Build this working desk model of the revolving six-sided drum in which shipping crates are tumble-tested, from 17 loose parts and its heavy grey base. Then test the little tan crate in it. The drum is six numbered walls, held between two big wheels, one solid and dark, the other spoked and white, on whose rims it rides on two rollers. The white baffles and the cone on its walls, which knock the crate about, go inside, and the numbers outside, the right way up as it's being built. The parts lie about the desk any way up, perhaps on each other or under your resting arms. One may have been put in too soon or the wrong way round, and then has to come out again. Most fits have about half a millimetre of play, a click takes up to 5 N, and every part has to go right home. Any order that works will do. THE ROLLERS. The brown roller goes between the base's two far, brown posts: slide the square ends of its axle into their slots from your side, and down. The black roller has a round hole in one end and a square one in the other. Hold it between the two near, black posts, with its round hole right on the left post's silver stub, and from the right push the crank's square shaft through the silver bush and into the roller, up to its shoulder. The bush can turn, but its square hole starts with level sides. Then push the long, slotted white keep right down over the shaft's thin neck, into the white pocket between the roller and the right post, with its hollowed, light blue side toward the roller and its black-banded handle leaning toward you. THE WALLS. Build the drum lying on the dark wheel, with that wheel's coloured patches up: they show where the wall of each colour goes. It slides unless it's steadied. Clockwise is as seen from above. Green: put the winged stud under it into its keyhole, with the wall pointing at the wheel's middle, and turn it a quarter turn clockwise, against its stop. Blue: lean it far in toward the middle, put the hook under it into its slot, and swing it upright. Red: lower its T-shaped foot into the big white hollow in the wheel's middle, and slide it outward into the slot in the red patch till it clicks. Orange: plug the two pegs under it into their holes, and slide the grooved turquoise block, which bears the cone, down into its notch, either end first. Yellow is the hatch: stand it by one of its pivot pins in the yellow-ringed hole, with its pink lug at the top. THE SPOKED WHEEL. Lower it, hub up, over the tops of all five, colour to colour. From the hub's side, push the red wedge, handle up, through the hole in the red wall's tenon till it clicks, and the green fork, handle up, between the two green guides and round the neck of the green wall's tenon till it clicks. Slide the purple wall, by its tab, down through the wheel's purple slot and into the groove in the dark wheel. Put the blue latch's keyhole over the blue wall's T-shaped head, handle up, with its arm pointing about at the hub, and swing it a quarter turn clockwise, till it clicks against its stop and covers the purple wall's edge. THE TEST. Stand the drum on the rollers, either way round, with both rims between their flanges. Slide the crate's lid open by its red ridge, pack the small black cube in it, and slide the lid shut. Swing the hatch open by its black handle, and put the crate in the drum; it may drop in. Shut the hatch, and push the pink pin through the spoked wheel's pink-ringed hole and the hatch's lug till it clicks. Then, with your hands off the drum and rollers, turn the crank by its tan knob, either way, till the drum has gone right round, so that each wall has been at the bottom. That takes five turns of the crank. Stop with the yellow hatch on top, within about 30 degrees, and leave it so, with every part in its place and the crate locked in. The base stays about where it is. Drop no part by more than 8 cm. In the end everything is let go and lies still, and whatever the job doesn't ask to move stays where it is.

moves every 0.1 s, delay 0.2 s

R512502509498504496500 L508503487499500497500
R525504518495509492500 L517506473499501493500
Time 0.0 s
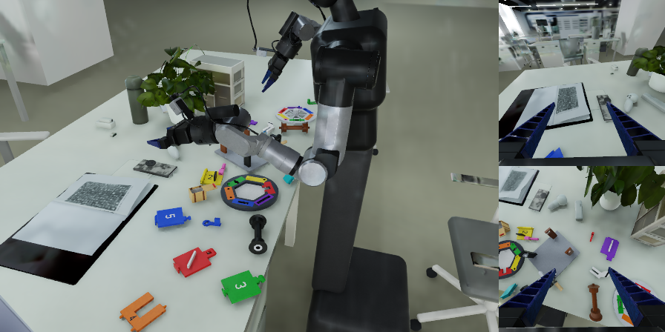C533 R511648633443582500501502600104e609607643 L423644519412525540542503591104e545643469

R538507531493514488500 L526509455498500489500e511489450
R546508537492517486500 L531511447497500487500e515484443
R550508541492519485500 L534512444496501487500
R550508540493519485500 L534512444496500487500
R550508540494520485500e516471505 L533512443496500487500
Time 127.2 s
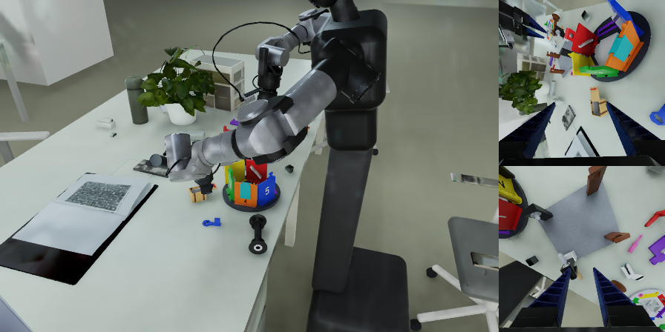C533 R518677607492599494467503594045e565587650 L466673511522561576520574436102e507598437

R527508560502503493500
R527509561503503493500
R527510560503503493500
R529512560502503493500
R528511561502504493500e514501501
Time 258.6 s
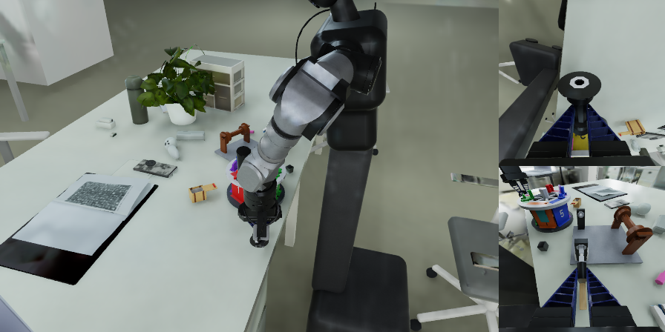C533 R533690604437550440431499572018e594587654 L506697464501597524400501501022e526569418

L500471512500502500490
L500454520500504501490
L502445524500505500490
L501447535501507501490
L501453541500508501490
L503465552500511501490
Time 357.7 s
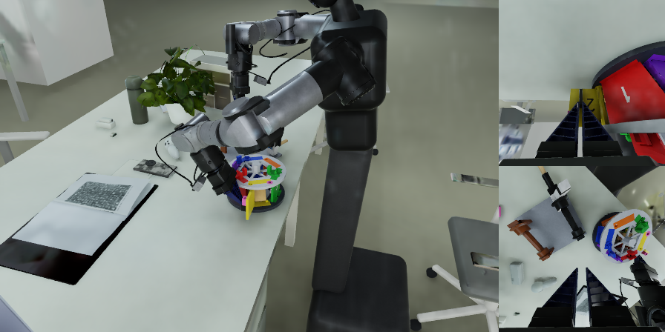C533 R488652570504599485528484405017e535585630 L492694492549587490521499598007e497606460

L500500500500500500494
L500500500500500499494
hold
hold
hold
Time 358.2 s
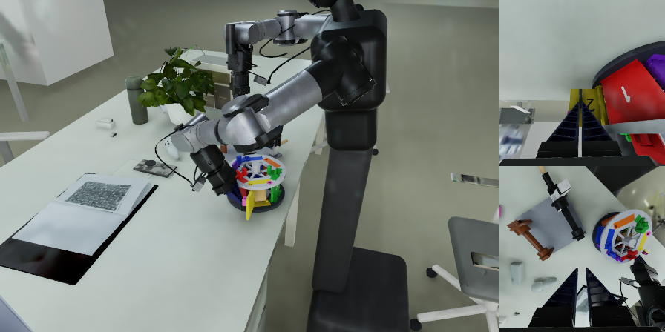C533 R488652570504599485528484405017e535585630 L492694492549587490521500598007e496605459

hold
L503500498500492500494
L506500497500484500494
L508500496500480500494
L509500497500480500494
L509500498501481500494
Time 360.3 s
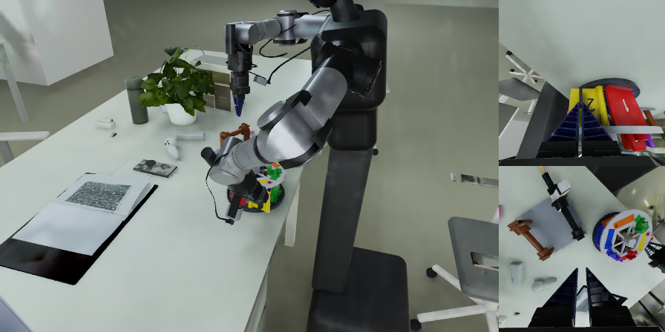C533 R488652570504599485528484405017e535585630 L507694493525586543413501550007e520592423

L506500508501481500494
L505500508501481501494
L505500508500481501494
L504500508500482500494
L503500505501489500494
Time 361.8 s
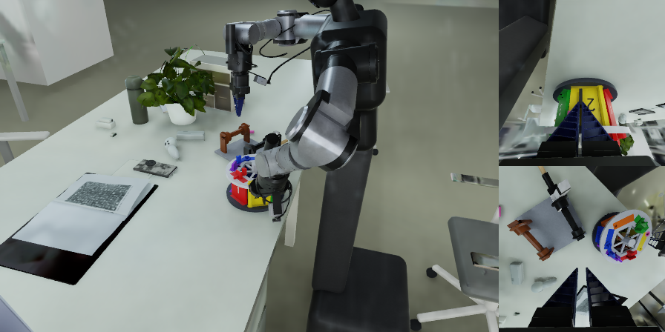C533 R488652570504599485528484405017e535585630 L511694501492587549402501482007e534591416

R502504507501493503514 L500500500500500500514
R504507514502486507514 L500500500500500500514
R507511522504478511508 L501491495500500500511
R509513526505473513500 L502482489
R511515528506472513500 L502482490
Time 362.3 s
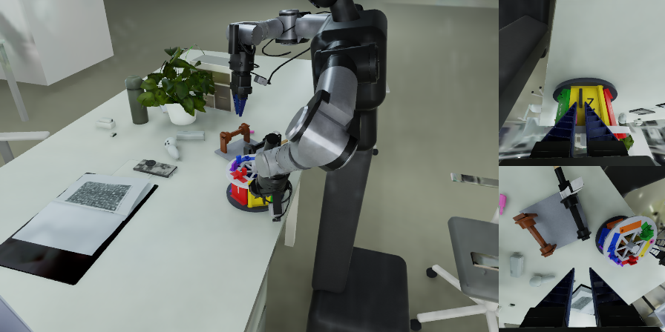C533 R489653576496599488548491413031e540585635 L511693500491586550402501482019e534589416

R511515528507472513500 L502486493
R511515527509472512500 L501493497
R511514527510472511500 L501498499
R511514527511472511500
R511515528512473511500e532500515
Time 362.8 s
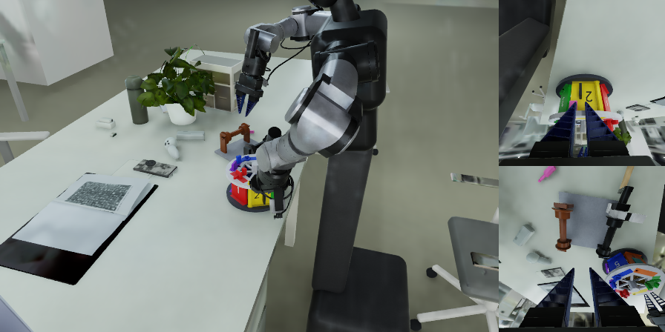C533 R493661592474597496586521454031e556584647 L512688497491586550402501482019e533581415

R512515526513473510500e531500512
R512514526514473509500
R511514527515474509500
R512515527516475508500
R513515527517475508500
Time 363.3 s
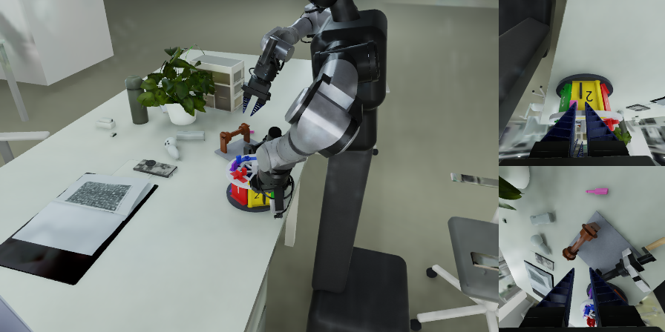C533 R496666605457590503590543503031e569582652 L512688497491586550402501482019e533581415

R512515527518475507500
R513517527520476506500
R512517527521477507500
R514520526521478506500
R514523527522479505500
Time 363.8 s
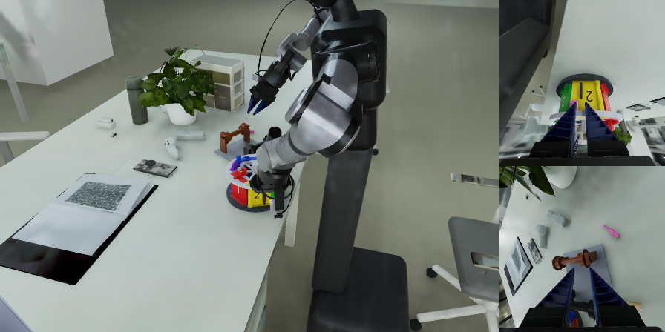C533 R500673620440579511569544558031e580580654 L512688497491586550402501482019e533581415

R513531529523480504500
R513539529524481504500
R514551528524482503500
R515559528525483503500
R512545521518488501500e511538489
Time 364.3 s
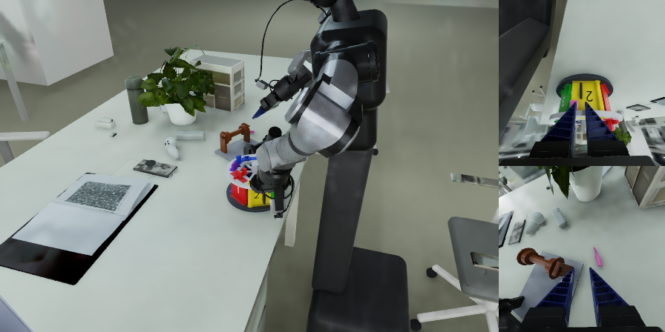C533 R504688634426565517536517592031e587588653 L512688497491586550402501482019e533581415

R510529514510494500500e510524491
R501510508504498501500
R502505502
hold
hold
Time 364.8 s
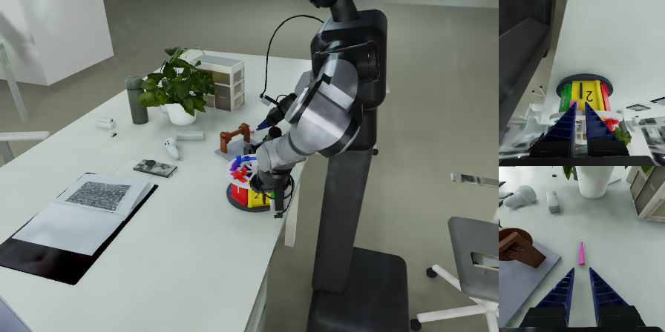C533 R507700641423561519525500597031e589600650 L512688497491586550402501482019e533581415

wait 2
R496505500
R492509501
R489510503
R489509504
R493504503
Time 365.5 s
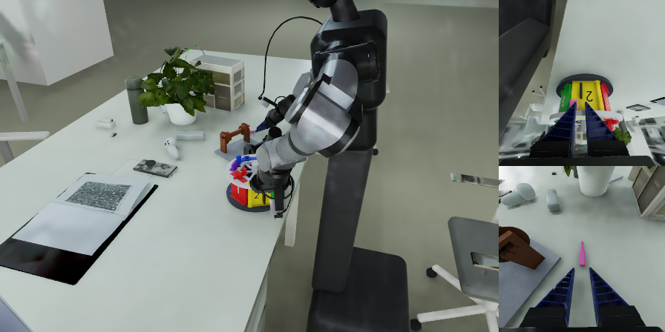C533 R504703641423561519524500597031e588602649 L512688497491586550402501482019e533581415

R494503502
R492505502
R491506502
R492505503
R494504502
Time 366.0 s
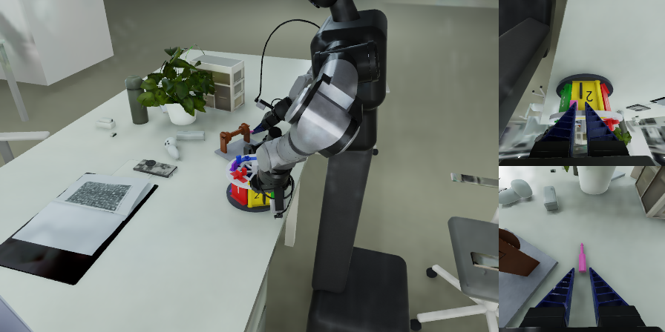C533 R501706642423561519524500597031e585605648 L512688497491586550402501482019e533581415

R496501501501501501469
R499500500500500501469
R500500500500500500482
R501500502500500500487
R500500502500501500487
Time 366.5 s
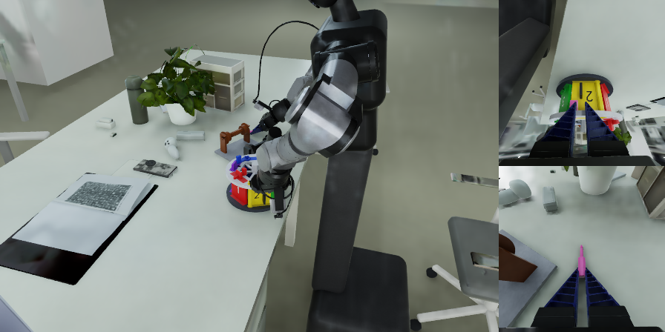C533 R499707642423560519524500597014e584606647 L512688497491586550402501482019e533581415

R501500501500500500487
R500494500
R500488500
R499484499
R499484498
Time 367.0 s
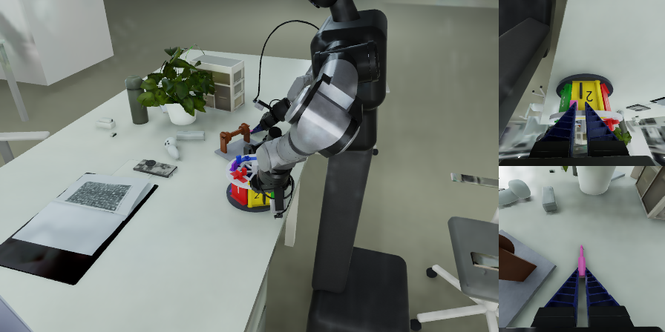C533 R500705643423561520525500597014e585605648 L512688497491586550402501482019e533581415

R499485498
R499491499
R499497499
hold
hold
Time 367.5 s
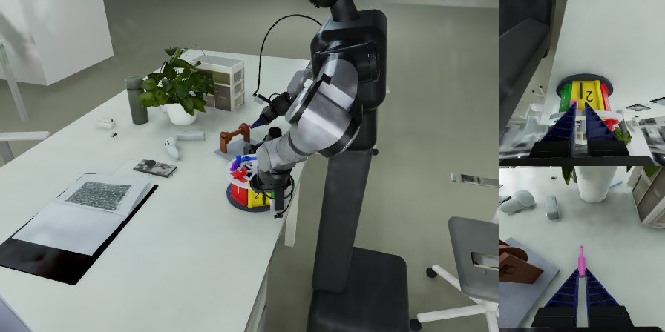C533 R499700642423560520525500597014e585600650 L512688497491586550402501482019e533579415

hold
R501486491498501499490 L500496488501497496540
R502471484495501498490 L501493476501494492540
R500453473491501497490 L495487476502487485540
R501445468490502496490 L491480486504481478540
R500449455487503496490 L486476492505476471539e498483503
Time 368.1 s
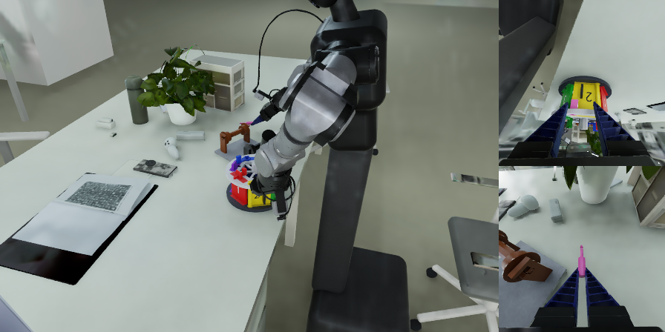C533 R501687636426566517528507596014e585591653 L513685490498586550404513474071e530572416

R503458447484504494490 L482473493506471465524e498488502
R503469438481505492490 L479474498507468462509e496499502
R502475436480506492490 L476476501506468461500
R502480432480507491490 L474484502503473466500
R502481433481508490490e473515494 L478494500499480473500
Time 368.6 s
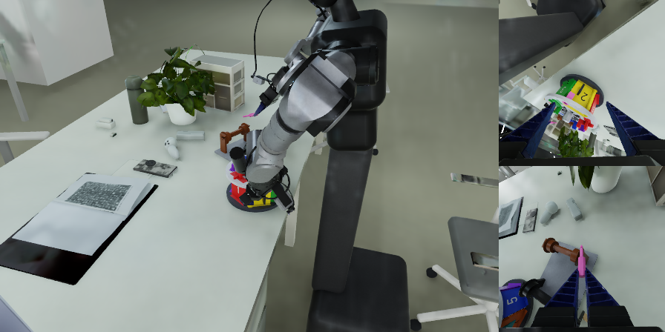C533 R504672611437578503540528587013e579581654 L510678488519580557438555444102e527571417

R502482433482508489490e468520491 L484498500496483473500
R503482434482508488490 L485498500495483473500
R503482434483508488490 L486498502494484473500
R502483435484509487490 L488498503493485473500
R502484436485510486490 L488498504492486473500
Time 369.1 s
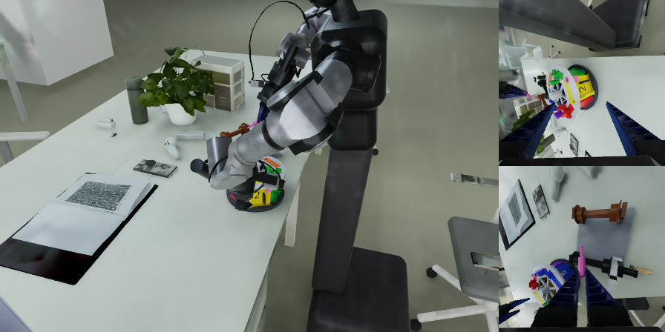C533 R508664577456589484562542567013e563589648 L502675488538568562494569428102e521583421

R502483436486510486490 L489498505491486472500
R503484436487510485490e461524464 L492498507490487472500
R503484436487511484490e465524460 L493498508489488473500
R504484436488511482490 L495499506492492481500
R504485436489511482490 L496500504496495489500
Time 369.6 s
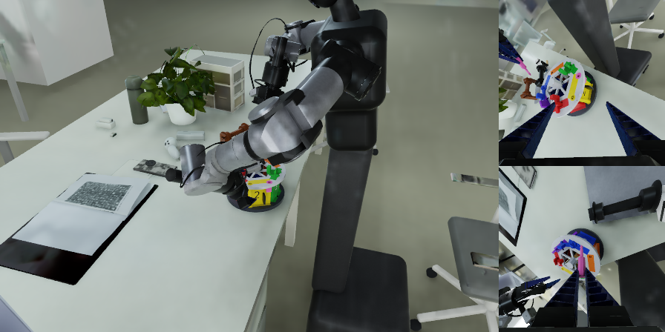C533 R511657544478592468584535542013e543598632 L499674492556554563544545422102e513593429

R503488436490511482490 L498500501498497495500
R504491436490511481490
R503513444492510483490
R503534451494508485490
R504536471497505489490
